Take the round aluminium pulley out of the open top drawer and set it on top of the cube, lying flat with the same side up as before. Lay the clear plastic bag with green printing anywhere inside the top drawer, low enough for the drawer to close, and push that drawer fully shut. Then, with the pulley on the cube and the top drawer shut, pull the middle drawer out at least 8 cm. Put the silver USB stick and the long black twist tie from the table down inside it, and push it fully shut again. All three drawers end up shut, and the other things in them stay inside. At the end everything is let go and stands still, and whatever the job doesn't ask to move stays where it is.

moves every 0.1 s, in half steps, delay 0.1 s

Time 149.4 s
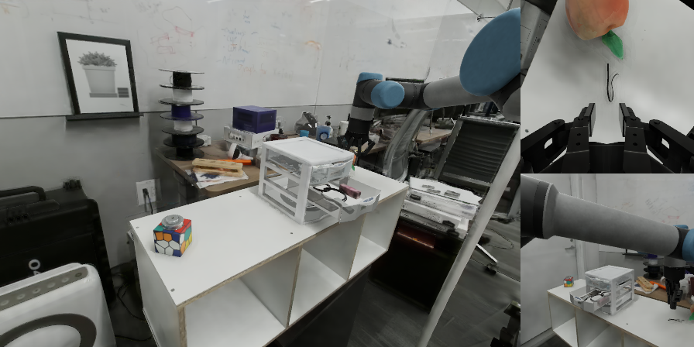C522 R592575474500600500593500462028

R517538521
R512542516
R509544512
R506546509
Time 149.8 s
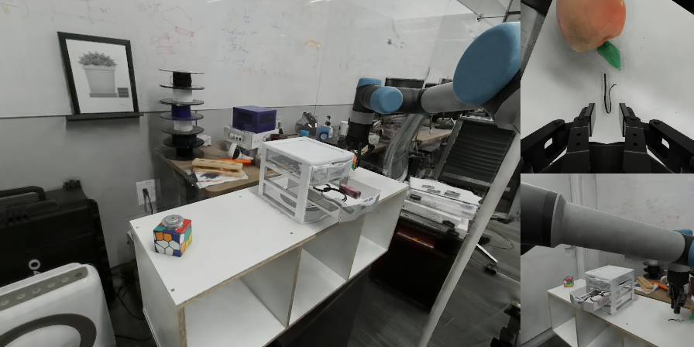C522 R593580476500600500592500462028

R506546507
R503546505
R503544504
R502538502
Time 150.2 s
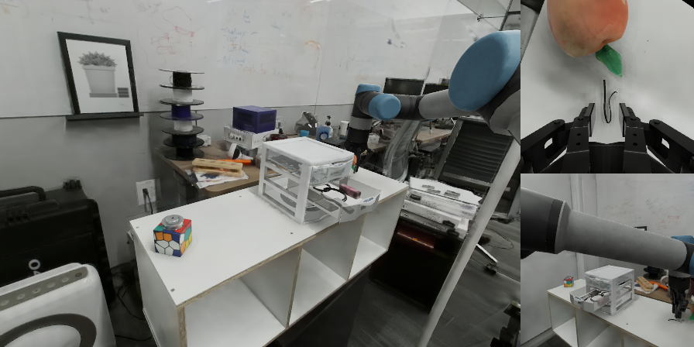C522 R594585477500600500592500462028

R502532500
R502524498
R502516498
R502512498
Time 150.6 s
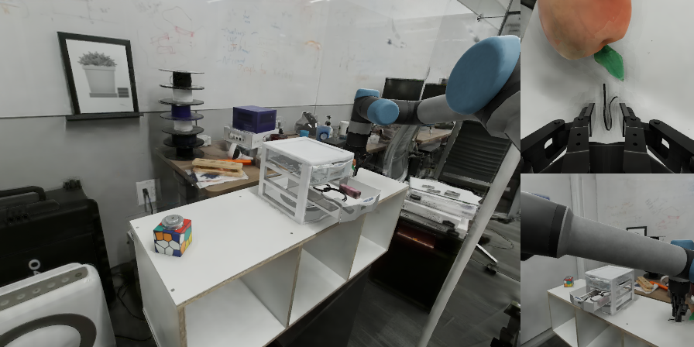C522 R594588477500600500592500462028

R502508498
R502506498
R502506498
R502504498500500500472
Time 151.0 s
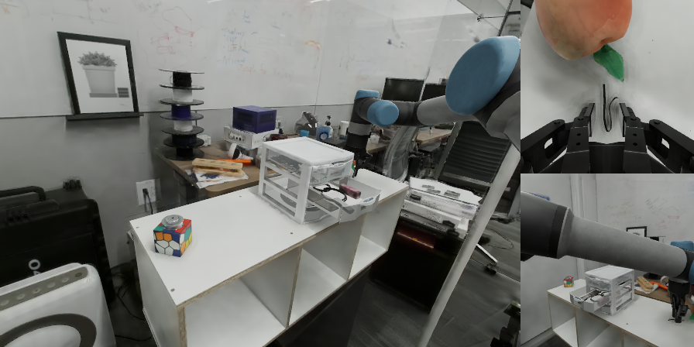C522 R594589477500600500592500462028

R502504500500500500472
R500502500500500500472
hold
R500498500500500500487
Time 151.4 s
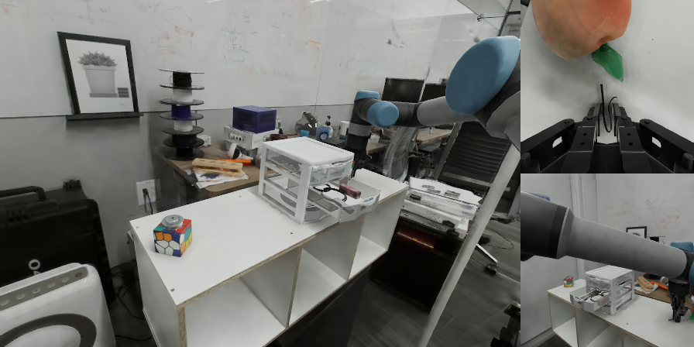C522 R594589477500600500592500462011

R500498500500500500490
R500488500500500500490
R500478500500500500490
R495454485502486502490
R490430469506470501490
R479404437509456502490
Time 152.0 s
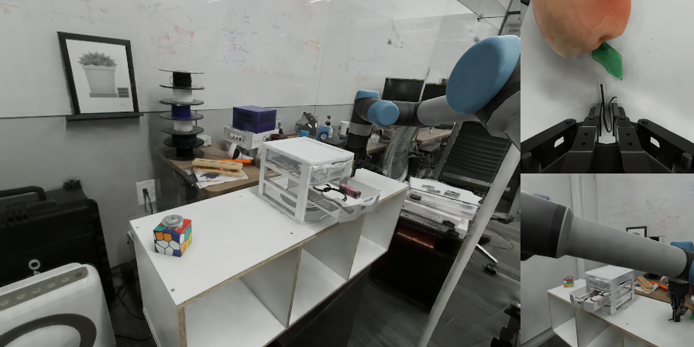C522 R594587476500600500593500464011

R469388410511446502490
R460380386513440501490
R464404405511452502490
R462404396511452502490
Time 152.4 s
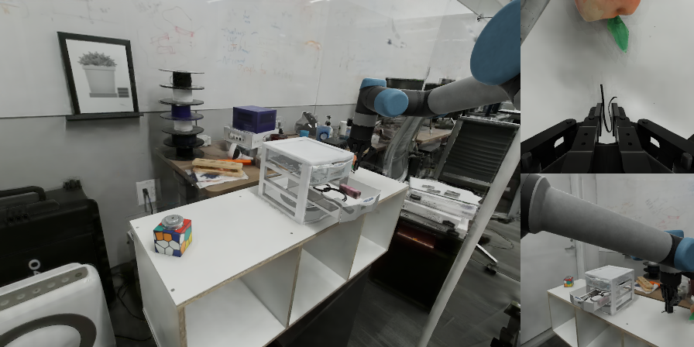C522 R591575465499600504599501486011

R458404388511450502490
R455396374511446502490
R451390363513440501490
R459412392511452502490
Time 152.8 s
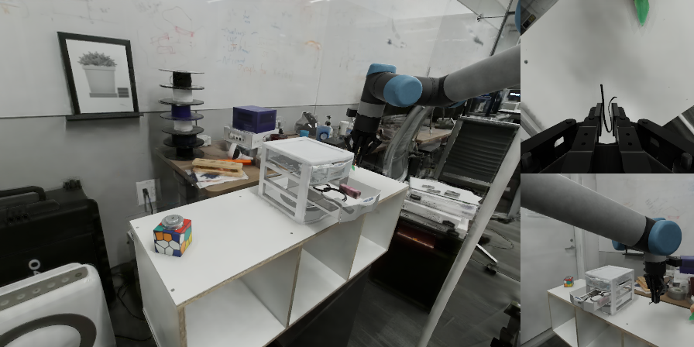C522 R587565452497600507600502507011

R458410388511452502490
R457408384511450502490
R453400373511444502490
R451394361513440501490
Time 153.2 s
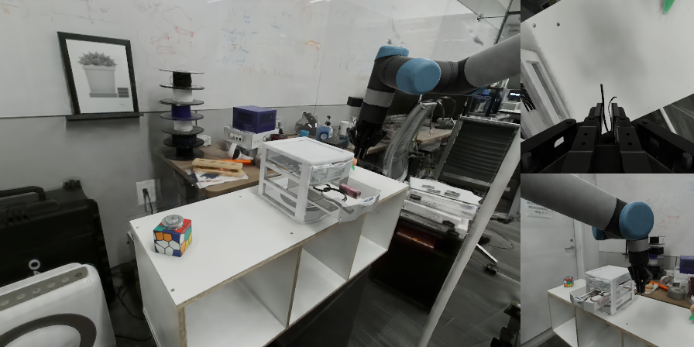C522 R582555438495599510596502527011

R461416392511452502490
R460414388511452502490
R459412382509456502490
R455404371509458502490
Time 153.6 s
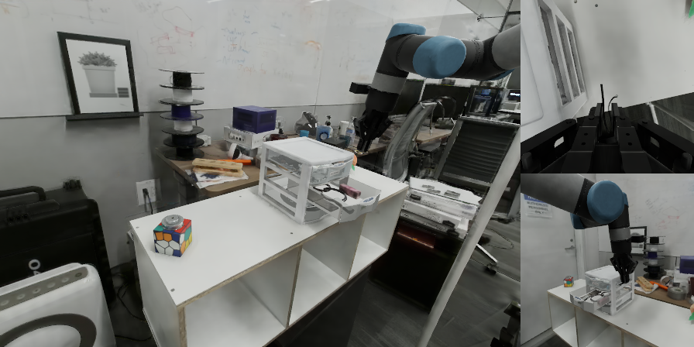C522 R578545424492599512588501547011

R455404371506468501490
R456410376504478501490
R465428401504486501490
R472444424502492502490
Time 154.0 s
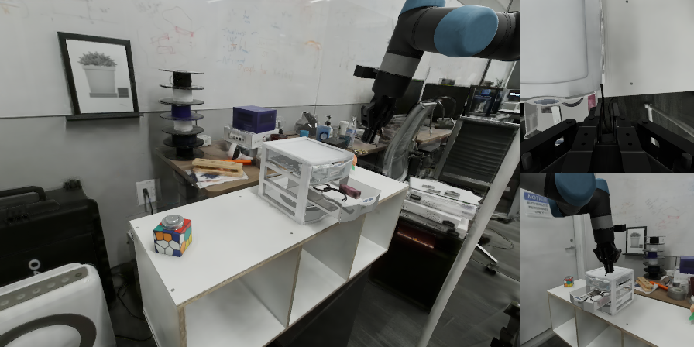C522 R573534409490599513582500558011

R482462451
R488474470
R492484481
R494488489
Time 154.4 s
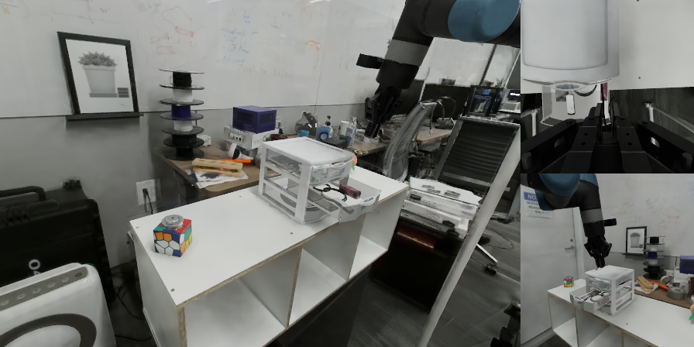C522 R571531404489599514581500559011

R494492493
R495494497
hold
hold
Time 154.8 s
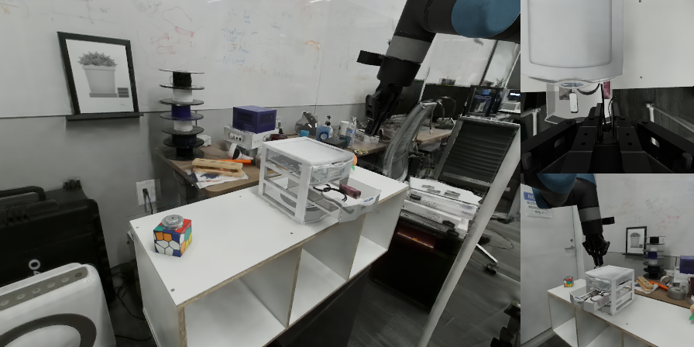C522 R571529403489598514580501560011

hold
R503502504
R503502504
R503502504
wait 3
R500508492
R498512482
R497520474
R495522466
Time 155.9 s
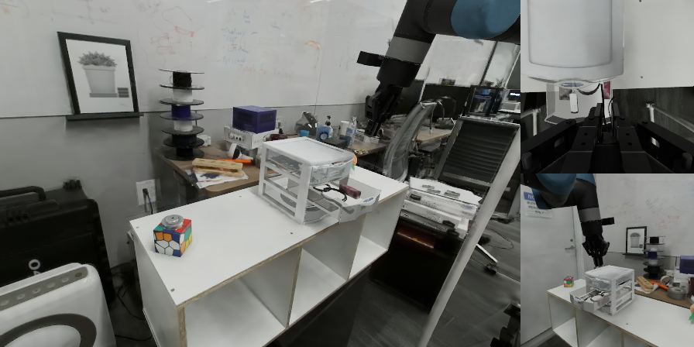C522 R571531402489598514580501559011

R494526462
R494528460
R492530463
R492532463
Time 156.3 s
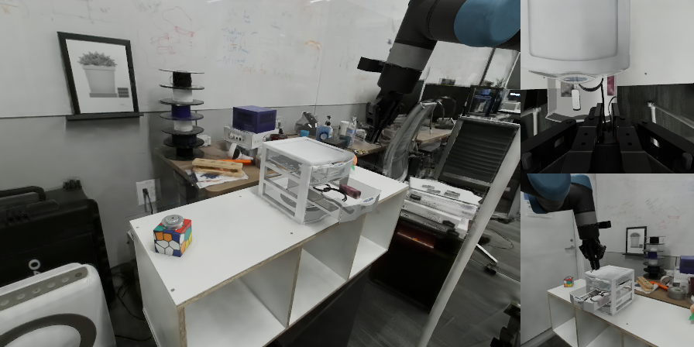C522 R570534398489598514580501559011

R491534465
R491534467
R492536471
R492538473
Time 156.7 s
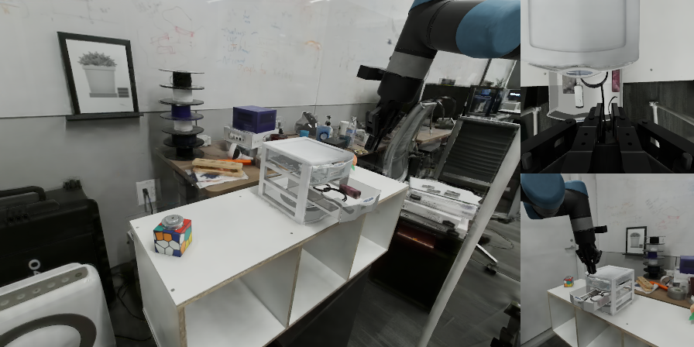C522 R570538395489598514580501559011

R493540475
R491540477
R492542481
R490544484
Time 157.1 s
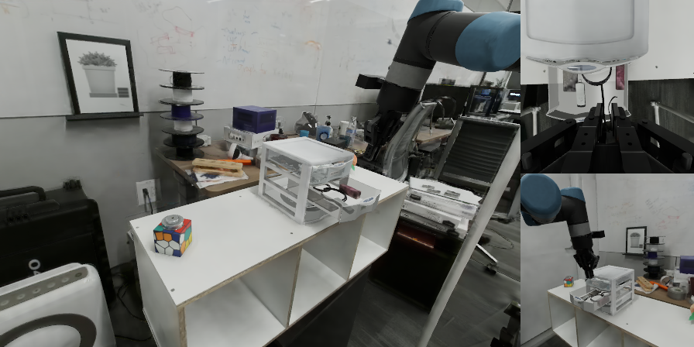C522 R569543393489598514580500559011

R491546486
R491548488
R492548491
R492550491
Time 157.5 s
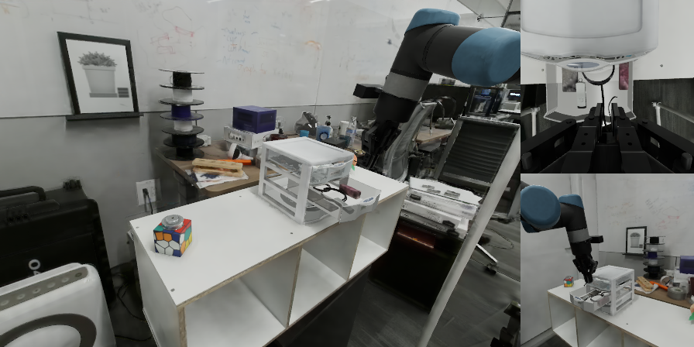C522 R568548392489598514580500559011

R492550493
R493550495
R493550495
R493550497
